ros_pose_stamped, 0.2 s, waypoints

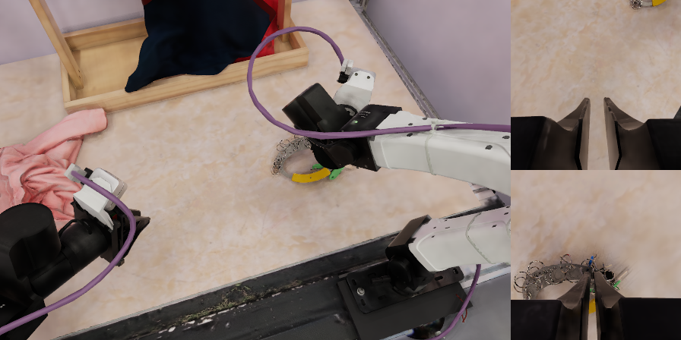R 270 -275 91, 65 -45 -62, -60 -80 -4, 6. L 200 107 130, 58 -73 -37, -78 -62 -1, 16. Camera -118 3 724, 50 -15 -85, -30 -95 -1
right_pose: {position: {x: 0.2703, y: -0.2752, z: 0.0913}, orientation: {x: 0.851, y: -0.290, z: 0.421, w: 0.122}}
right_gripper: {position: 0.0058}
left_pose: {position: {x: 0.2004, y: 0.1070, z: 0.1300}, orientation: {x: 0.744, y: -0.360, z: 0.508, w: 0.242}}
left_gripper: {position: 0.0162}

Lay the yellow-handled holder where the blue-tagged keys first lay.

right_pose: {position: {x: 0.2892, y: -0.2618, z: 0.0758}, orientation: {x: 0.855, y: -0.287, z: 0.410, w: 0.139}}
right_gripper: {position: 0.0000}
left_pose: {position: {x: 0.2004, y: 0.1070, z: 0.1300}, orientation: {x: 0.744, y: -0.361, z: 0.507, w: 0.242}}
left_gripper: {position: 0.0160}
